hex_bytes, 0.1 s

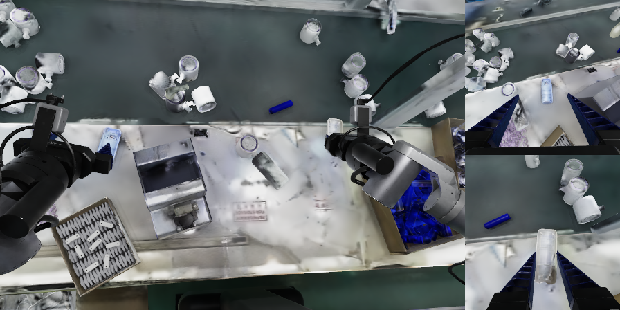R 403 789 309, 0 79 62, 100 -1 1, 42. L -210 671 224, 11 72 69, 99 0 -16, 103. Camera 824, 14 95 29, 99 -15 0

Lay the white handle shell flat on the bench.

7D180C7F77F88057E3FFF80080080080080080000E
